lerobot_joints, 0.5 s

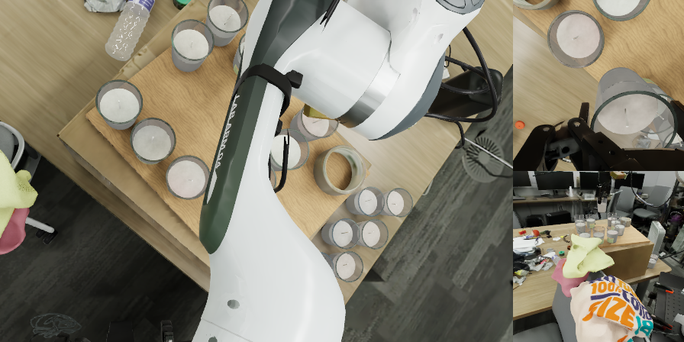R joints -4 33 -24 -64 15 99 -25, 690 -248 440, 10 0 -100, 3 100 0, 69. Camera 447 12 1114, 12 -25 -96, -1 -97 26
{"j1.pos": -4.3, "j2.pos": 33.2, "j3.pos": -24.5, "j4.pos": -64.2, "j5.pos": 14.7, "j6.pos": 99.2, "j7.pos": -25.1, "grip.pos": 86}

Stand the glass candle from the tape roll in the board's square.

{"j1.pos": -3.9, "j2.pos": 34.0, "j3.pos": -23.8, "j4.pos": -69.7, "j5.pos": 15.0, "j6.pos": 105.4, "j7.pos": -25.8, "grip.pos": 35}
